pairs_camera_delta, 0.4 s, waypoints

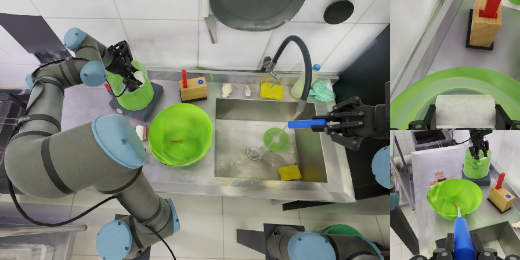R 312 -16 558, -74 2 67, 32 -87 38, 22. L -251 -231 971, 46 20 87, 32 87 -37, 65. Camera 1223, 0 -39 -92

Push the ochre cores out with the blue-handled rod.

R: position x=+0 y=+0 z=+0 rotation rx=+0.0 ry=+0.1 rz=+0.0 grip=-22 | L: position x=+5 y=+2 z=+7 rotation rx=+0.7 ry=+1.1 rz=-0.5 grip=-40
